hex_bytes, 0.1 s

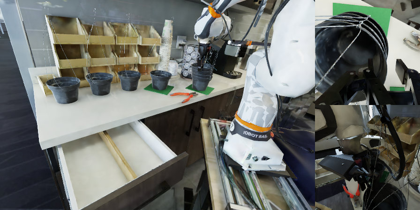R 305 228 995, 11 98 19, -47 22 -86, 40. Camera 396, 4 47 88, 100 -9 0

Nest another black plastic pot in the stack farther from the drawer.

80480D78B8047FF8078A7
